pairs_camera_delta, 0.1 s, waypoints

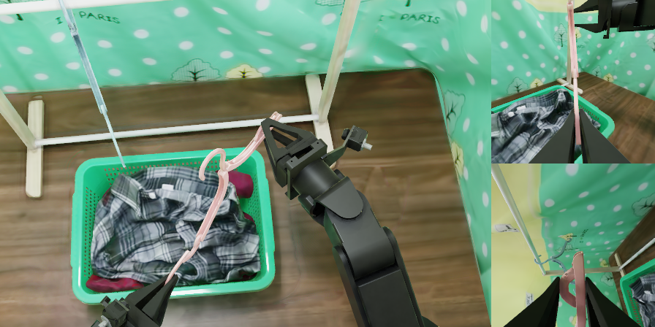R 35 -48 900, -59 -70 40, 6 46 89, 27. L -113 176 915, 62 -71 32, 78 54 -30, 4. Camera 1156, 0 -39 -92

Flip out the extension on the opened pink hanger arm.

R: position x=+1 y=+0 z=-2 rotation rx=+0.7 ry=-0.1 rz=+0.7 grip=-27 | L: position x=+17 y=+2 z=+55 rotation rx=-2.3 ry=-0.5 rz=+0.0 grip=-3
